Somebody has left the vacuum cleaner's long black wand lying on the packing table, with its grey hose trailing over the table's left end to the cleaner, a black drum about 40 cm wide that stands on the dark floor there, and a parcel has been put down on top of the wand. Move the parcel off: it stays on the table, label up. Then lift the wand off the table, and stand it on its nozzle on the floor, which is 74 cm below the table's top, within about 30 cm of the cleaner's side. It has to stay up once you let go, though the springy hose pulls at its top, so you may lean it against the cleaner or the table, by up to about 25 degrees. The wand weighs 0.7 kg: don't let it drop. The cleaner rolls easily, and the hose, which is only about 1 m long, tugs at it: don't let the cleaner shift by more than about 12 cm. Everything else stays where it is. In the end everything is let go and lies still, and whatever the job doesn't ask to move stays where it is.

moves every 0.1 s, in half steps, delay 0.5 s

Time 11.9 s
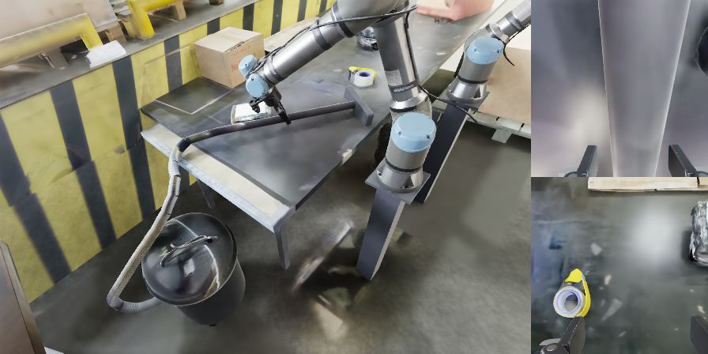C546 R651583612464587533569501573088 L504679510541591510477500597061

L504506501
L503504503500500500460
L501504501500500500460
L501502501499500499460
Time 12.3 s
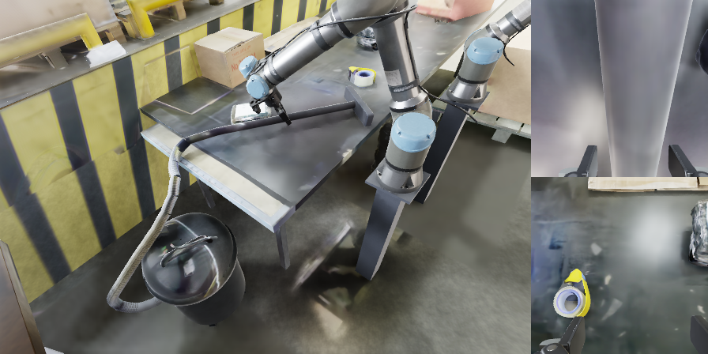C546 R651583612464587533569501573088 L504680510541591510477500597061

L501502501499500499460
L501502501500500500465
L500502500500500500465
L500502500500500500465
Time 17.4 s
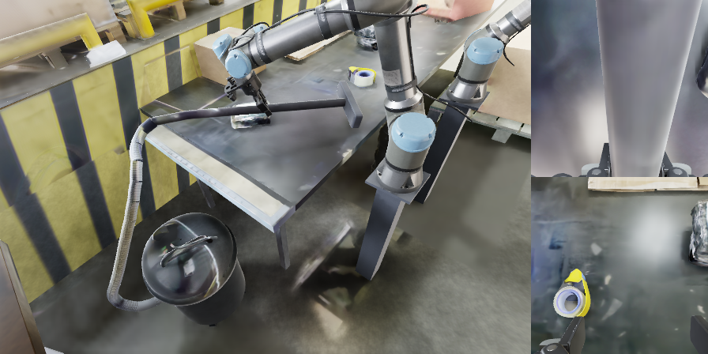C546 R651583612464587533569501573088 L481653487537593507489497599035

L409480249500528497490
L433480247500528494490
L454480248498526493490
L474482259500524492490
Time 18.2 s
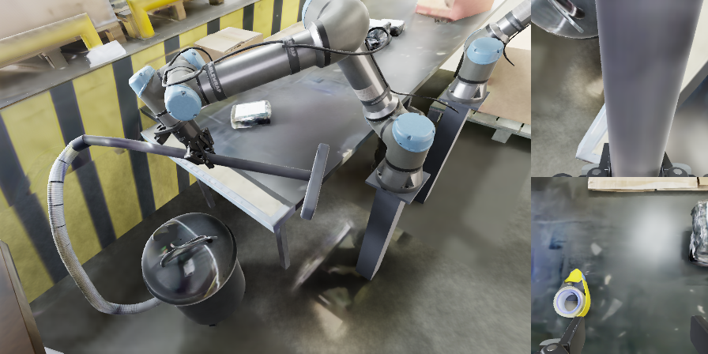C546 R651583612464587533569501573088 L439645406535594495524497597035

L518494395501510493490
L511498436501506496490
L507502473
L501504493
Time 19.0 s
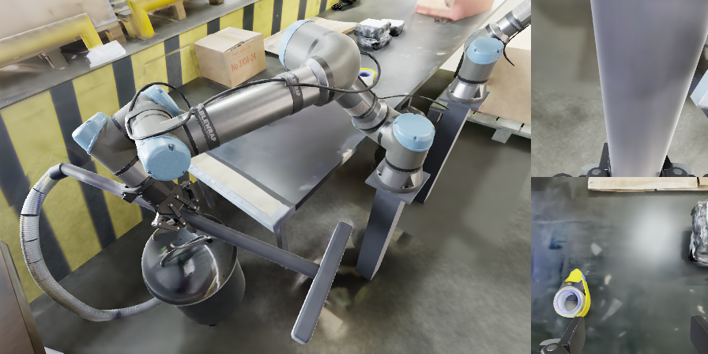C546 R651583612464587533569501573088 L439640347541590488541493591035

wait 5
L497508500
L490530496504500501490
L480562492510500507490
L471598486516498510490
L464628482520498514490
L459654480523498517490
L459674480524498521490
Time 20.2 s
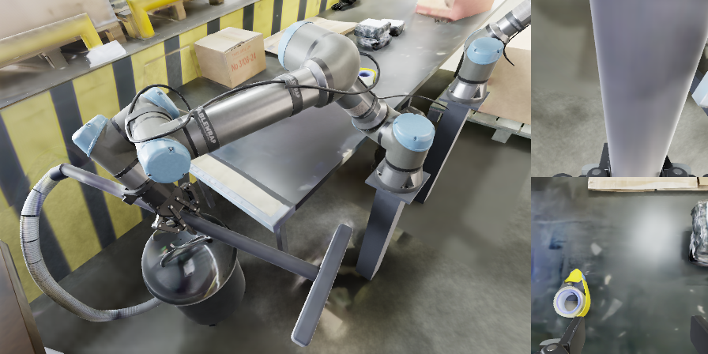C546 R651583612464587533569501573088 L439641347542590488542493591035

L460688481527500523490
L463700481529500528490
L469706484529502531490
L476708488529500533490
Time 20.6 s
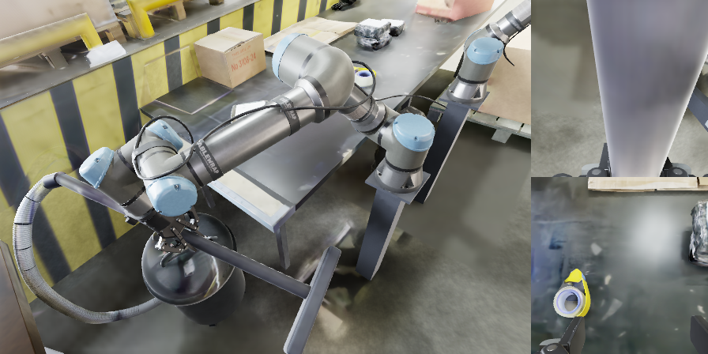C546 R651583612464587533569501573088 L434660344535593498541486590035

L484702493528502535490
L491694497526502539490
L500684503523504539490
L509668508521504542490
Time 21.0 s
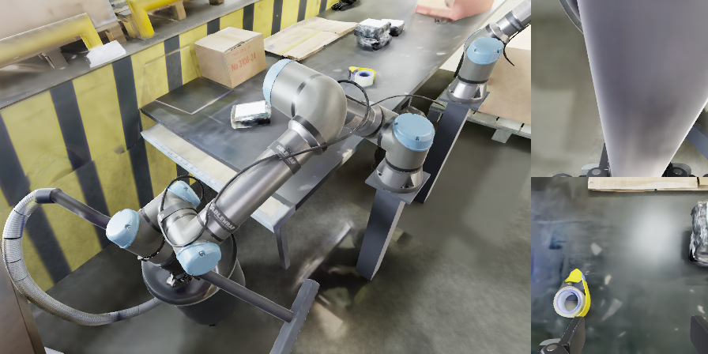C546 R651583612464587533569501573088 L426695340520597515544478587035

L516650515519504541490
L522630521516502541490
L525614524513502538490
L527594526509502537490
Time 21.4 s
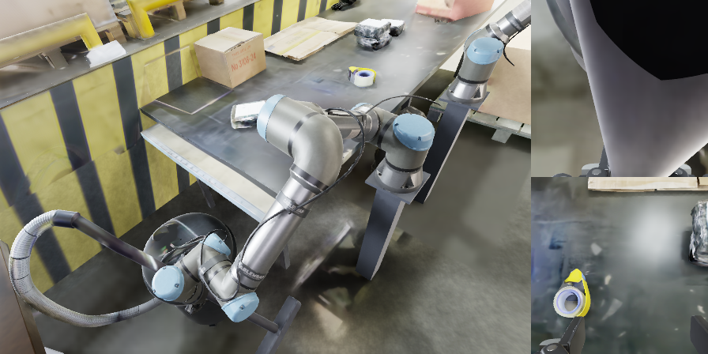C546 R651583612464587533569501573088 L424733339498595531551474582035

L526576528506504534490
L525558526505502530490
L520542522505502524490
L516528518503502517490
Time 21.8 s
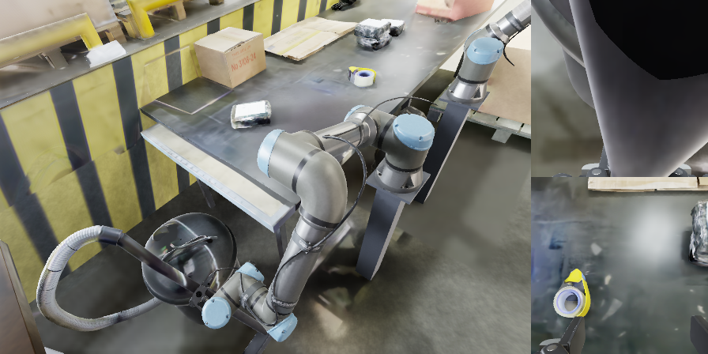C546 R651583612464587533569501573088 L427760341475587542559479578035

L509514511502502510490
L503506506
hold
hold
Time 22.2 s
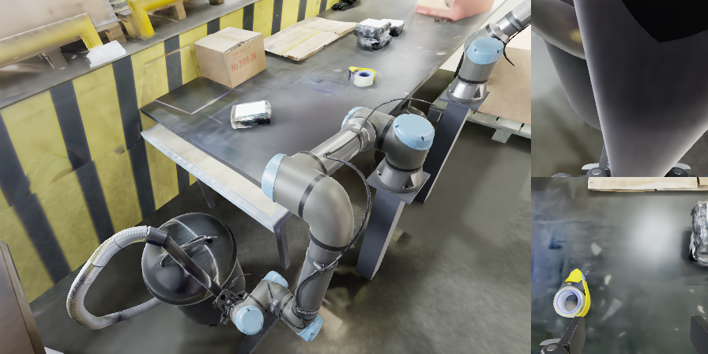C546 R651583612464587533569501573088 L432774346459579546563489577035

L497496500
L497496500
hold
hold
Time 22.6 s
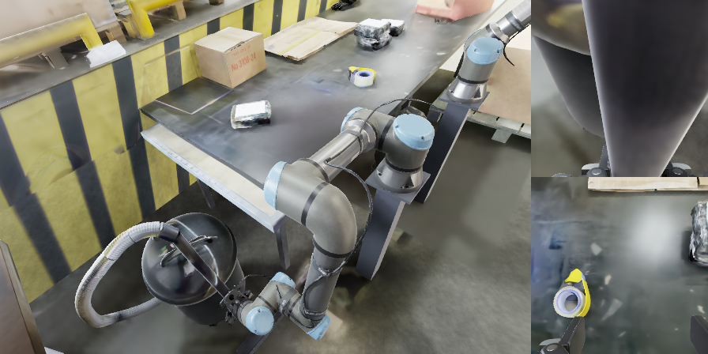C546 R651583612464587533569501573088 L434777348455576547565492576035

hold
L494508503499500499490
L490518507497498497490
L487524510494498494490
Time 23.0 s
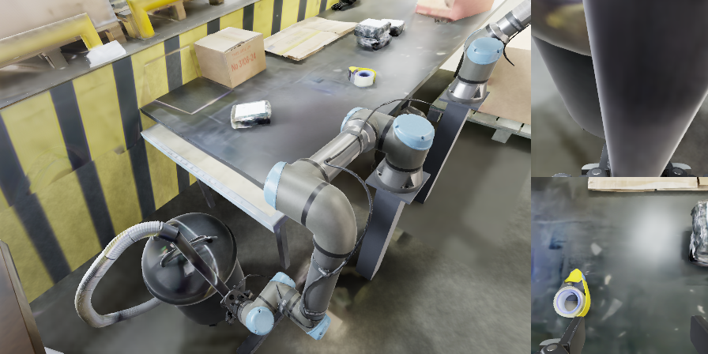C546 R651583612464587533569501573088 L434777348455576547565492576035

L490524513496498493490
L490522510496500496490
L490522510497500497490
L493516507497500497490
L495514509
L496514507499500496490
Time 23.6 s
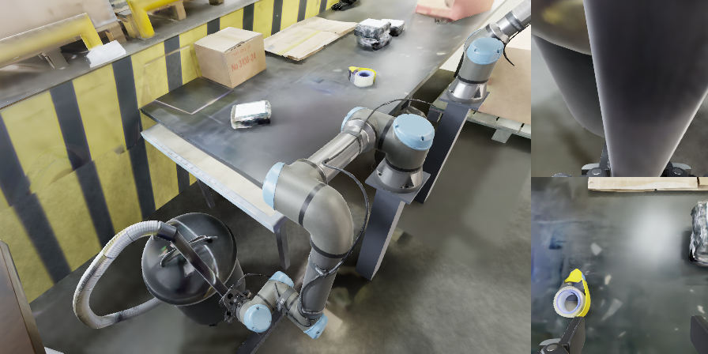C546 R651583612464587533569501573088 L432780349455577545564492577035

L493516507499500496490
L494514506497500494490
L496514507
L499512507
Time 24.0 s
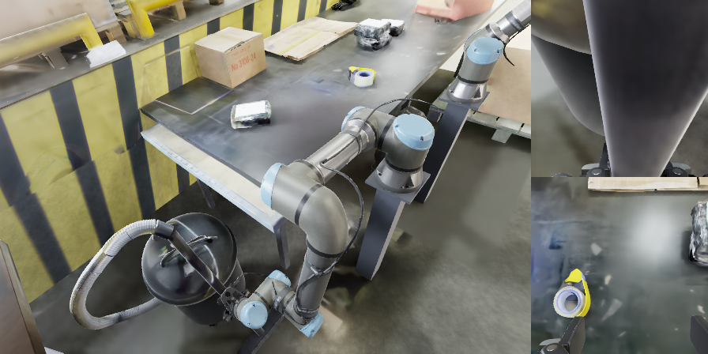C546 R651583612464587533569501573088 L430782350457579543563492577035

L497512506499500499490
L497510506
L497510506497500497490
L499508504
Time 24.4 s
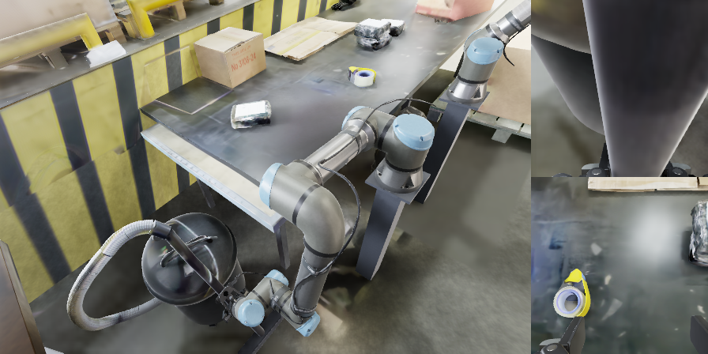C546 R651583612464587533569501573088 L429784351459581542563492577035

L499508504
L497508503
L499508504500498497490
L499508504
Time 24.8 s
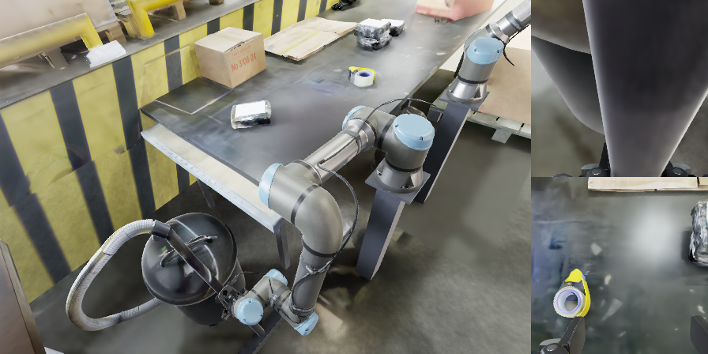C546 R651583612464587533569501573088 L429786352459581541563492577035

L499508504
L499508504499500499490
L499508504
L499508504
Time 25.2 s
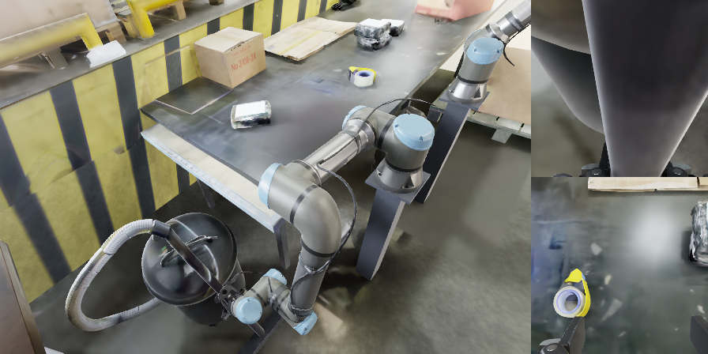C546 R651583612464587533569501573088 L428787352460582541563492578035

L500508506499500499490
L499508504
L499508504
L500506503
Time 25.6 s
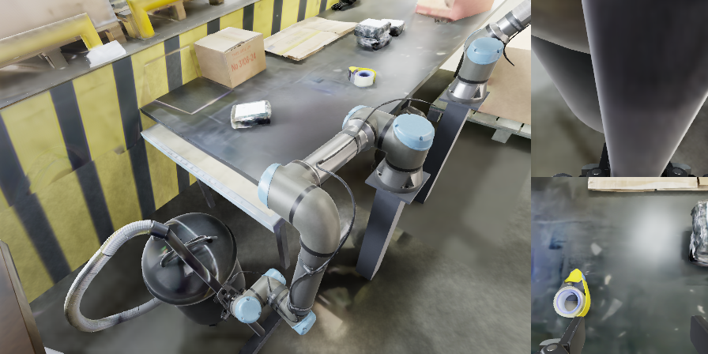C546 R651583612464587533569501573088 L428787353460582540562492578035

L500504503
L503504503
L503504503
L503504503
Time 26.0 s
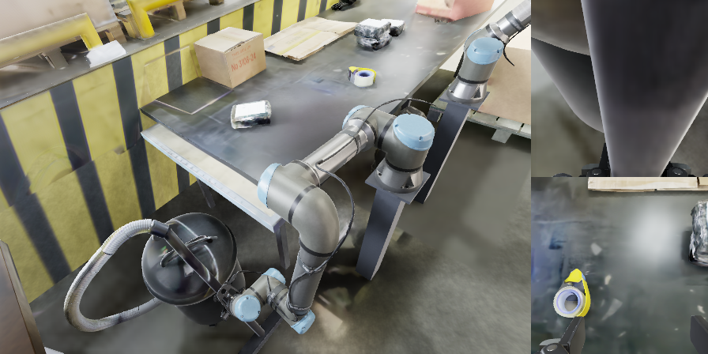C546 R651583612464587533569501573088 L427788353460583539562493578035

hold
hold
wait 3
L500500500499500499518
L500500500499500499518
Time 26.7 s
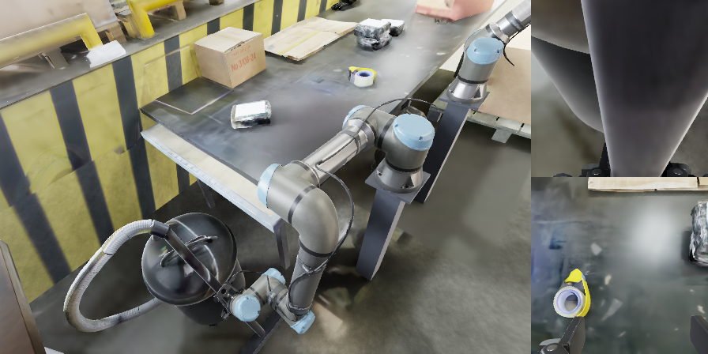C546 R651583612464587533569501573088 L427789353460583539562492578035

L499498499500500500518
L499496499500500500512
hold
hold
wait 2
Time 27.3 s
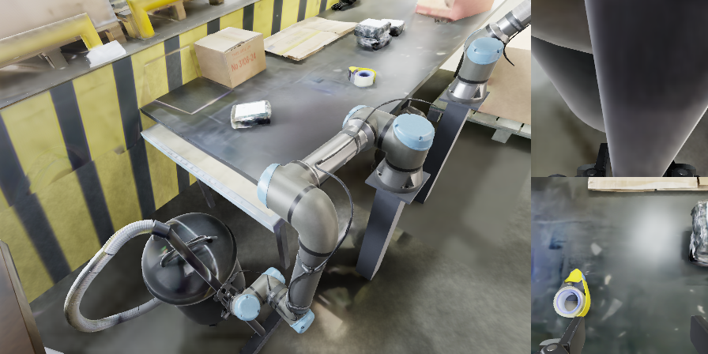C546 R651583612464587533569501573088 L428789354461583539562492578047

hold
hold
hold
L500498500500500500535
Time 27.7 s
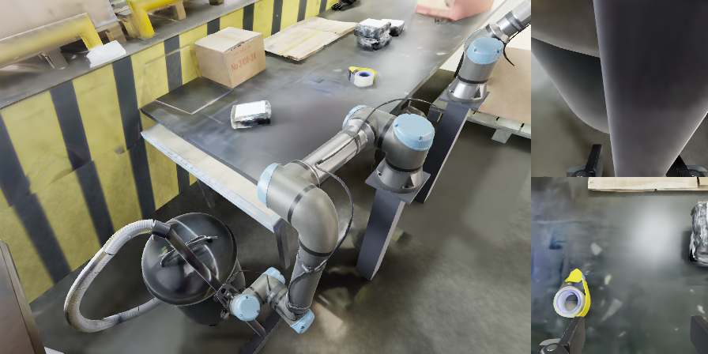C546 R651583612464587533569501573088 L427789353461583539562492578053

L501496499500500500535
L501496499500500500534
L501498499500500500521
L500500497500500500509
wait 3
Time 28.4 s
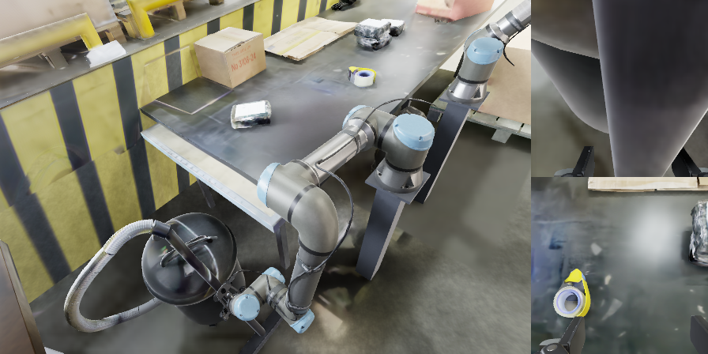C546 R651583612464587533569501573088 L427788353461583539562492578072

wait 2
L512472484
L539410454
L567356431
L562366438
L535428470
L508482494
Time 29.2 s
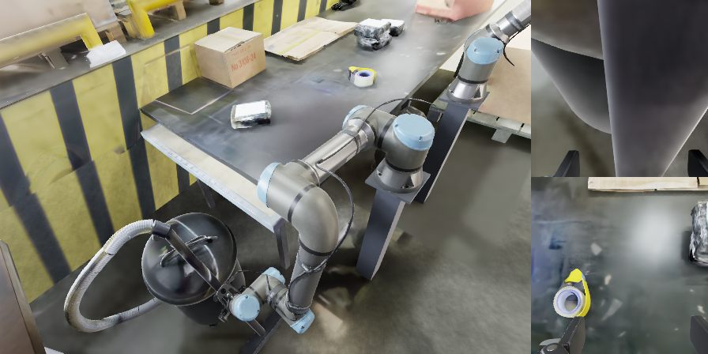C546 R651583612464587533569501573088 L428788353461583539562492578087

hold
hold
hold
hold
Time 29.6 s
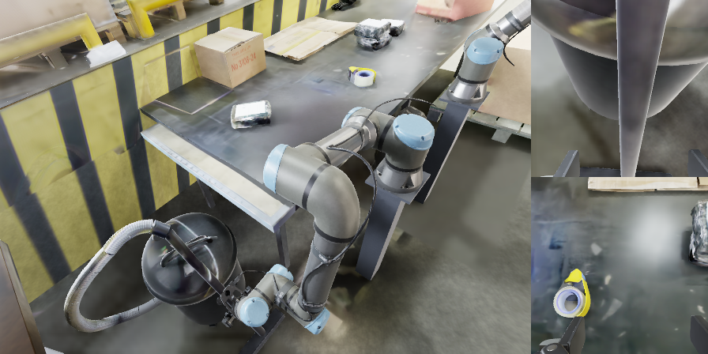C546 R651583612464587533569501573088 L437767343461583539562492578087

hold
hold
hold
hold
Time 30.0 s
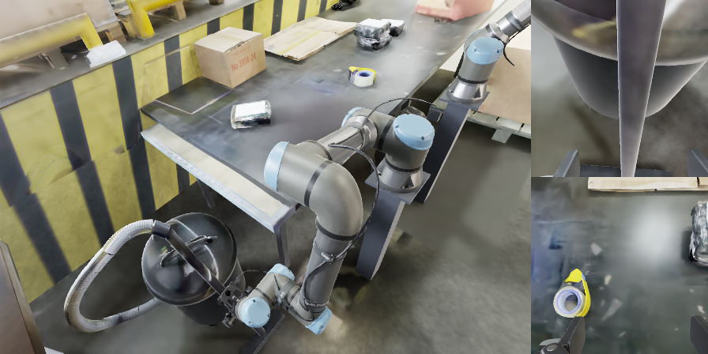C546 R651583612464587533569501573088 L438766342461583539562492578087

hold
hold
hold
hold
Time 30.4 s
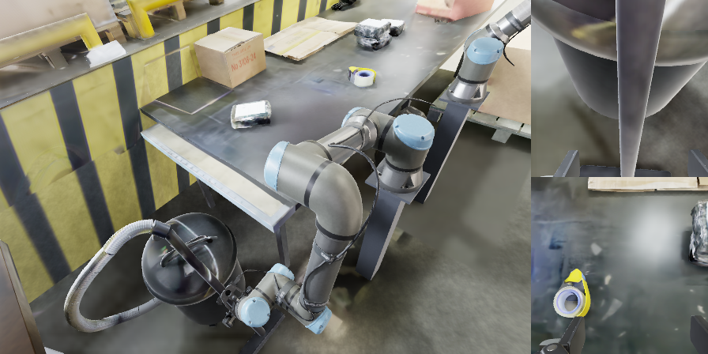C546 R651583612464587533569501573088 L438766342461583539562492578087

hold
hold
